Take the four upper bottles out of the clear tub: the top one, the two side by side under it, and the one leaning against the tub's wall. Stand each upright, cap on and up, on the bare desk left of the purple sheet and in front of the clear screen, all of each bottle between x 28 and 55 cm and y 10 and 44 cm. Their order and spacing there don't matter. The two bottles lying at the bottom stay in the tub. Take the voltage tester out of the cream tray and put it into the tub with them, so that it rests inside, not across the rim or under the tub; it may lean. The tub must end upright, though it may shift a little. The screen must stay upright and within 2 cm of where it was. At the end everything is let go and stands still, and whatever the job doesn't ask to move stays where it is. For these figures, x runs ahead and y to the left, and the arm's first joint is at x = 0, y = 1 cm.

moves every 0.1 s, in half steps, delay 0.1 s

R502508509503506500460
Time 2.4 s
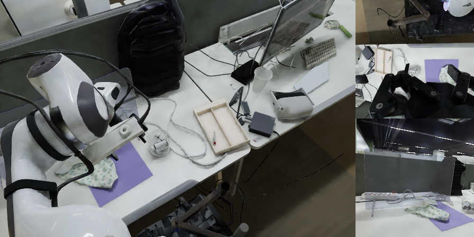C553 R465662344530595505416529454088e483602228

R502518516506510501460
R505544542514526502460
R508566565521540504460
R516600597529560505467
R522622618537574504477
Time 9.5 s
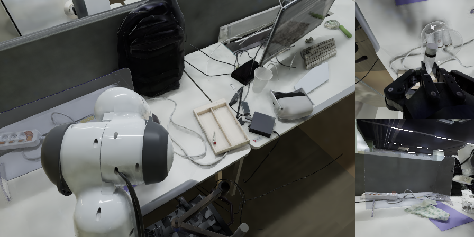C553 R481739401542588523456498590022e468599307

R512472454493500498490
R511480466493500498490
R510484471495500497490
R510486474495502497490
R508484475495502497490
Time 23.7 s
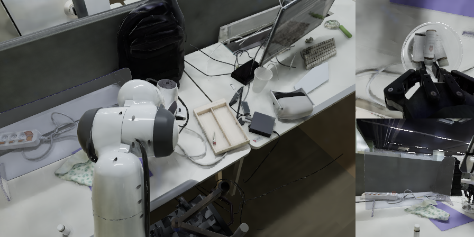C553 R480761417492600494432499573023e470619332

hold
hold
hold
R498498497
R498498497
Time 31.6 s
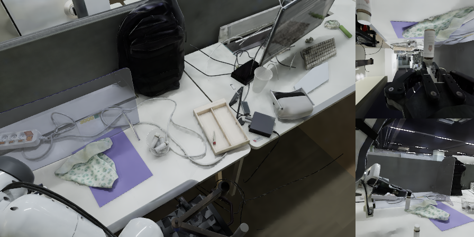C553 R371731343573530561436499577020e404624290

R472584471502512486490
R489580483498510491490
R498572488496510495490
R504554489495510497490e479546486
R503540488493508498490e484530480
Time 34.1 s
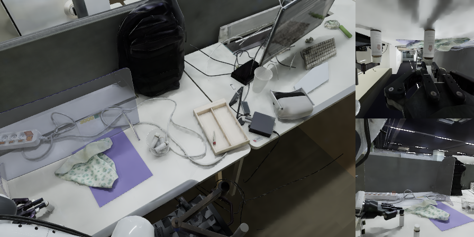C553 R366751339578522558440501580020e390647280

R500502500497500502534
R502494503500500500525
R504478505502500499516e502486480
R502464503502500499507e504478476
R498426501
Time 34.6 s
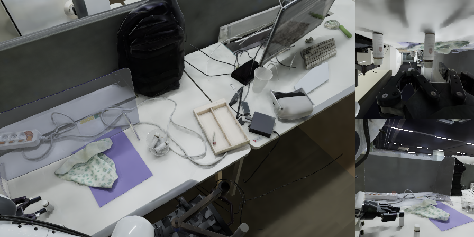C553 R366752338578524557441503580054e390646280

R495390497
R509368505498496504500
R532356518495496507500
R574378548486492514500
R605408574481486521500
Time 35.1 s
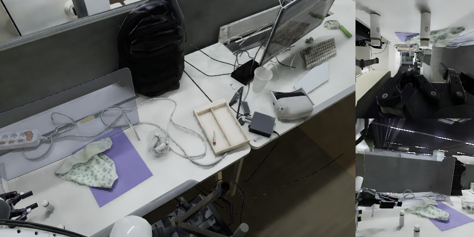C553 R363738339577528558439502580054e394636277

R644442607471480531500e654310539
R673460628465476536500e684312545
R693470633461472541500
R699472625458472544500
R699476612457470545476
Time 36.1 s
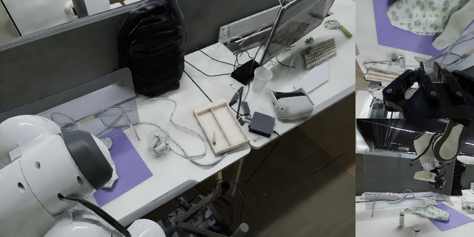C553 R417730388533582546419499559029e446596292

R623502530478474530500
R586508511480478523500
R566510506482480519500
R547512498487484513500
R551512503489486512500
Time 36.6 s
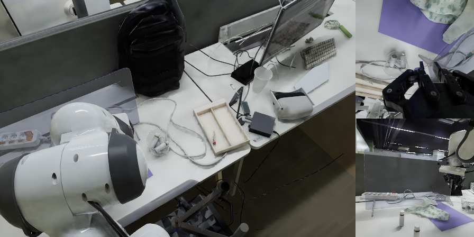C553 R439729398509592537413489548029e458594294

R554516503489486512500
R557520501487486513500
R570522508484484512500
R577524513482482517500
R596526528478478520500
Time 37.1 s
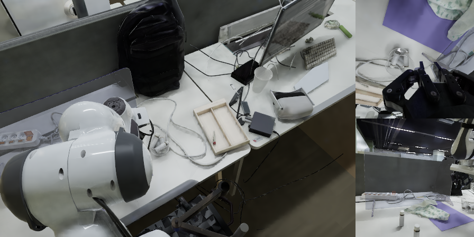C553 R451729402498595533412483543029e460595297

R578522527479478522500
R585526542476474527500
R588534550474472531500
R574558551474474531500
R557580552477478526500
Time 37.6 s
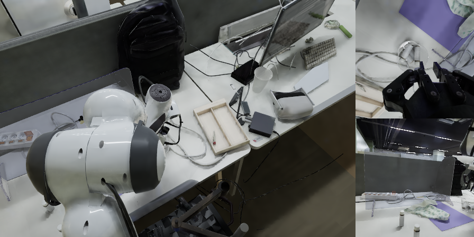C553 R471732408481596521410475535029e465598305

R516598539482484519500
R481608528486488514500
R464588516489492509500
R465562507491494507500
R475532504495496507500e514520524
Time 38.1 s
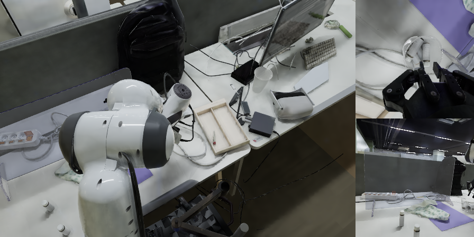C553 R476747414473595512410470531029e468607320

R486512501497496505500
R492504499
R495502497
R492504493
R491504492
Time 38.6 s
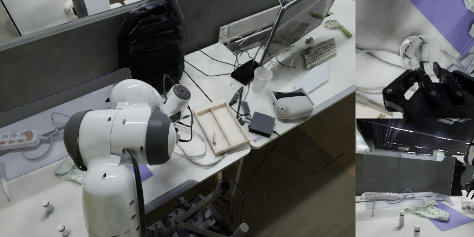C553 R475749415471595512410469530029e469609323

R493504491
R497504492
R499504493
R499502493
R499500496
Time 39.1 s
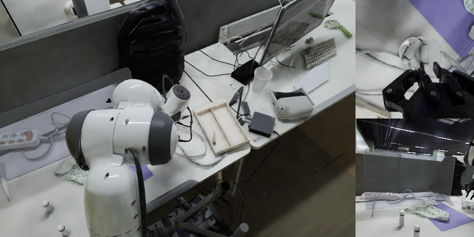C553 R474750414470595511410469529029e470610323

hold
hold
hold
hold
hold
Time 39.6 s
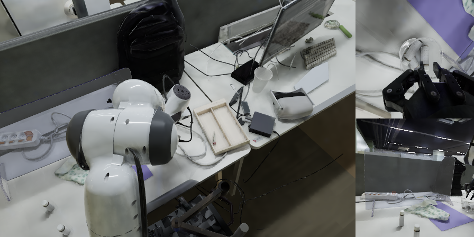C553 R474749414470595510410468529029e470610323

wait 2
R497504500
R496510501
R491520502499502498500
R488532504
R485542507
R486548511
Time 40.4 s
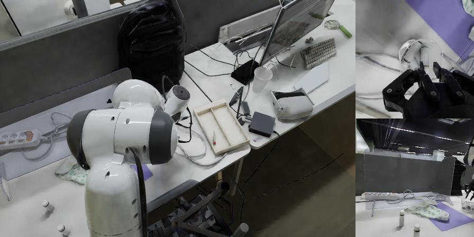C553 R473751414470595509410468530029e470611324

R488544514
R492540516503504495500
R494532518505506496500
R495526517505506496500
R495522517506504498500
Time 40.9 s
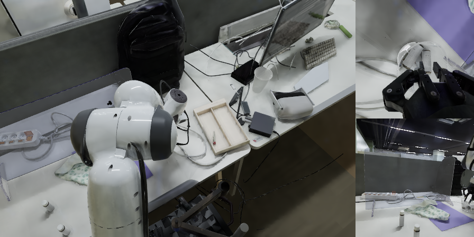C553 R471758413470595506410469530029e469614328

R494522515508504497500
R494522515508504497500
R494524515508504497500
R496520514506502498500
R498518514506502498500
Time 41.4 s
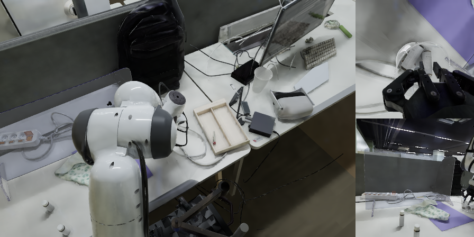C553 R470761414470595507410470531029e469616329

R498514514508502497500
R500510513508502497500
R499508511508502497500
R499506511506502498500
R500506510506502498500
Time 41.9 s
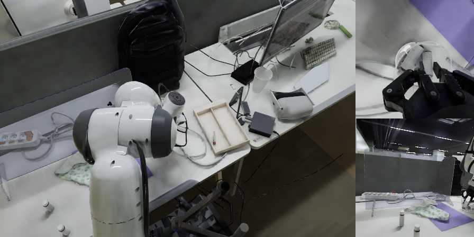C553 R470762414470595507410470531029e469617330

R499506508506500498500
R499506506504500499470
R500504503502500499470
R500502500502500499473
R502502499500500500478
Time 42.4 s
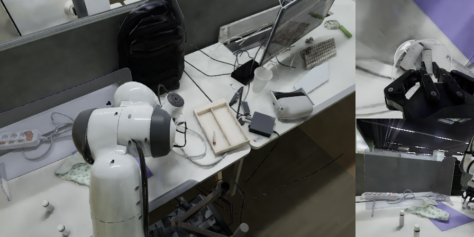C553 R469762416471595510410470532022e468617331

R502502499500500500478
R500504497500500500478
R502498496
R503494495
R507480492
R508466488
R510436487
R512408483
R508378475
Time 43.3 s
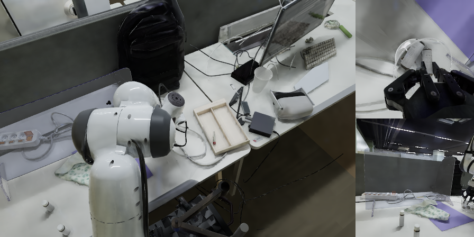C553 R470760417472595511410470531022e468616329

R503360465
R483364447494500502490
R465376431492500503490
R444398417491500502490
R431412407491500502490
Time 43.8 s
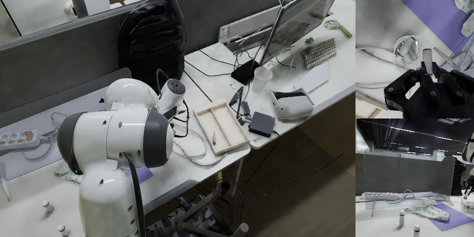C553 R470741416472595513410469530022e467606319

R443434415490500500490
R460450427492502499490
R484464444493502501490
R499476457493502501490
R507482467494502499490
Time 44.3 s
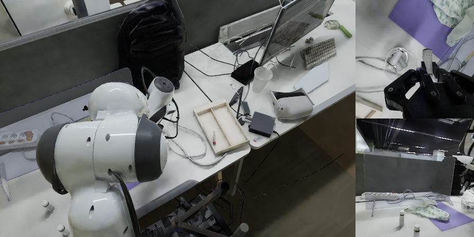C553 R460733409471595512410469530022e465600309

R506484472494502499490
R504484473494502499490
R503484475494502499490
R501484476
R501486482
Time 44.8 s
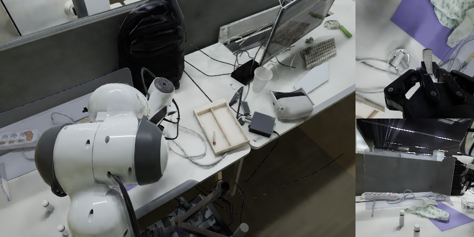C553 R461732406472595511410470531022e465599307

R498490488
R501496494
hold
R500504503
R500506503
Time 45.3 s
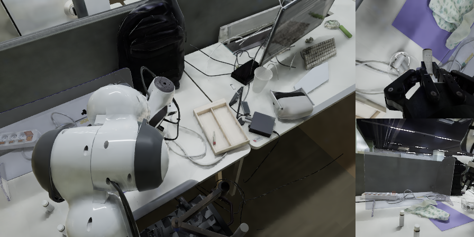C553 R461730404471595510410470532022e466597305

R501504504
R501504504
R501504504
R501504504
R501504504
R501504504
R501504504
R501504504
R499502506
R499502506
R501500507
R499500506
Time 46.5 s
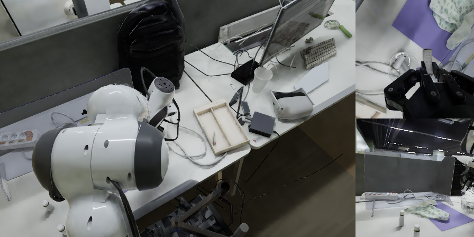C553 R461731404471595510410470532022e466598305

R501500504
hold
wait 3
R488498494502502499490
R477498490502502496490
R443498474507508489490
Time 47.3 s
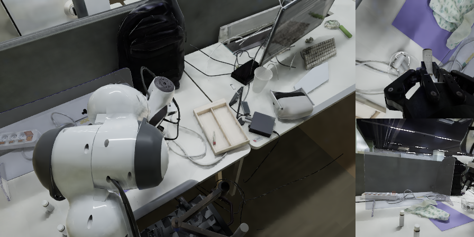C553 R460731405471595510410470531022e465598305

R414496459511514481490
R368492434516522472490
R357486420518524471490
R374480422518520478490
R393476427518518481490
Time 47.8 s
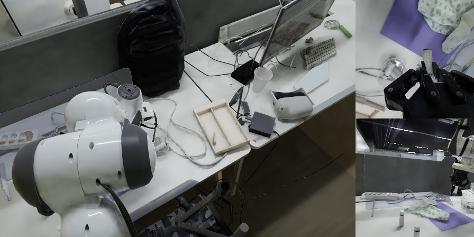C553 R442733400486598516409481538022e460596301

R416478434519518485490
R419480440516520485490
R416482439517520486490
R399484435516520485490
R411484440516518488490
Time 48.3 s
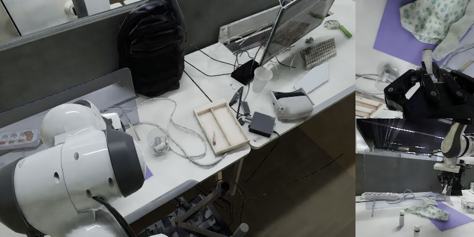C553 R423731391502597526411490545022e457594294

R390484429516522482490
R418482445513518484490
R392480432518522478490
R373482417522524473490
R353490392526528469490
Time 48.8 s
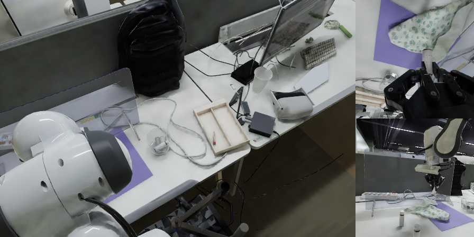C553 R405730379516593533416495554022e451594291

R339498375529528466490
R340510364531528465490
R346518362532528467490
R350524364534528465490
R352528362531528465490
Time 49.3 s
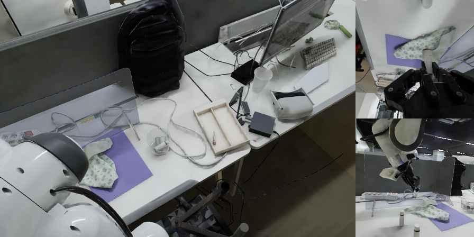C553 R374728351543577546427500568022e432601289

R358534367529528466490
R364538371525528467490
R387552393519526472490
R406562411515522478490
R439578443508518484490
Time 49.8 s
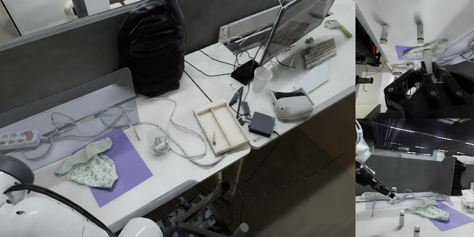C553 R353732331560560552435499576022e409617287

R464586465504514489490
R482592481499510493490e443584476
R492594486499508496490e454574475
R493584485
R488578482
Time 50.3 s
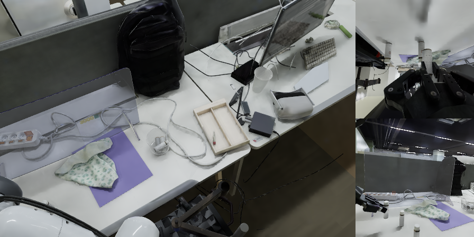C553 R349748327567554551440500580022e396635285

R487562480
R486548483
R488536484e485522468
R489526483e488514463
R489522483
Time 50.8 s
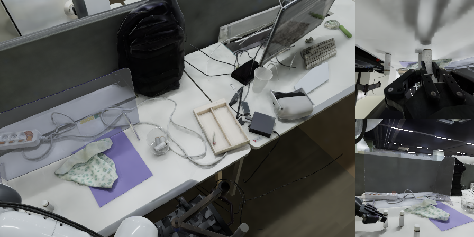C553 R349758327568554550441499581022e392642284

R488518482
R489518483494498502490
R492520486493498501490
R493516488493498501490e495506471
R494514487493498501490e494506467
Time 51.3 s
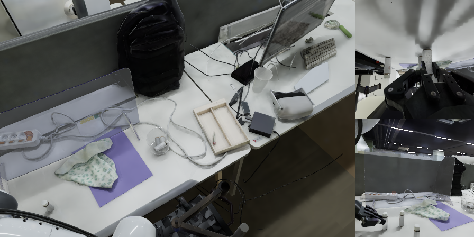C553 R348760327568554551441499581022e391643281

R492510486
R491506482
R492506483496498501490
R493506485493498501490
R494506489
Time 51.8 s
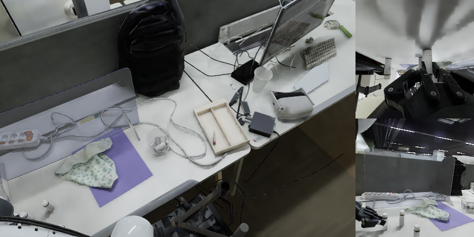C553 R348761326567554550440499580022e391644278

R495506491
R498506494
R499506496
R500506497
R500506497
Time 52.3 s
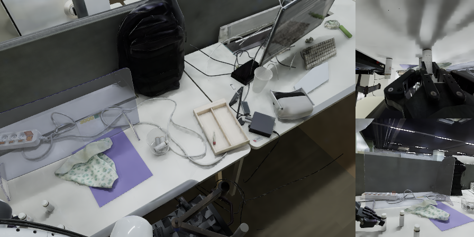C553 R347761326567555550440501580022e390644277

R502504499498500501532
R500502500498500501532
R500502500498500501532
R505496503502502499524
R505480503503502498515e503490485
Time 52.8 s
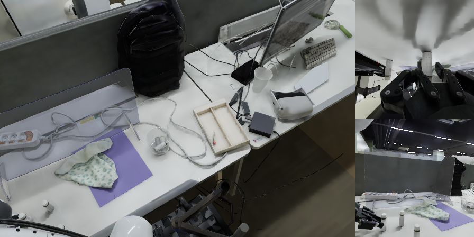C553 R347762325566556549440501580043e390644277

R504466505503502498506e505482481
R498426501
R495392497
R502358499500500500500
R516334500
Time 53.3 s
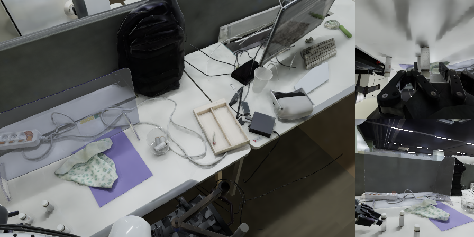C553 R344756325566557550440501580054e392641275

R553348522495504504500
R588372540492506506500
R637412570484506512500e612346528
R668446591478506520500e633344542
R696466607474508526500
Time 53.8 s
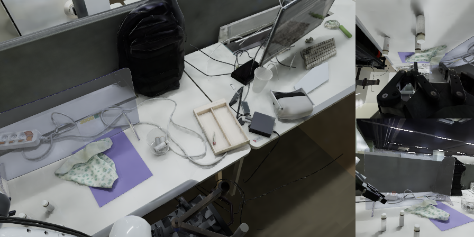C553 R349736332563562546440500580054e402624277

R711472608470508529500
R716472604468506531500
R711470598469504532500
R706470591471502534477
R699472589471502534477
